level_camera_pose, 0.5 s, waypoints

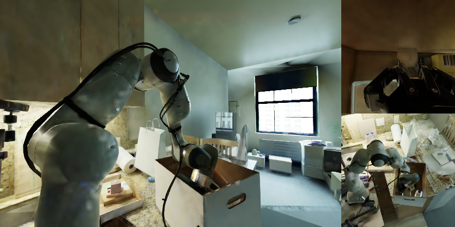R 57 462 579, -41 88 -23, -49 0 87, 38. Camera 498, 0 -1 100, 100 1 0
R514615395459588477451500587038

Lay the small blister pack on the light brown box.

R515612395459588477451500587000
